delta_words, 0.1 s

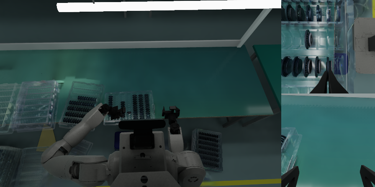R 254 1232 479, -3 37 93, 100 -3 4, 89. L -141 1289 427, 53 85 3, 6 -1 -100, 3. Camera 1361, 1 90 44, 100 -2 0

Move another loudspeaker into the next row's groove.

R down 2 near 1 L right 1 down 7 away 1 tipaway 0 close 3
